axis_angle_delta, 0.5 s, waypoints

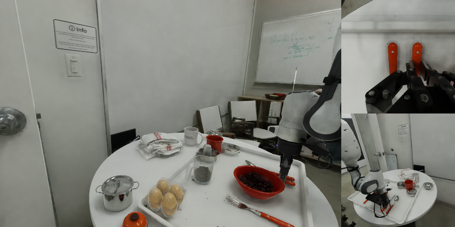R 446 -117 27, 0 2 -100, -8 100 2, 15. Camera 422 612 424, 62 -74 -24, -76 -64 3

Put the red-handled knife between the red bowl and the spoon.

position: 0.0 -0.3 -0.3; rotation: -0.94 0.14 -0.31 1.1; gripper: 0.0
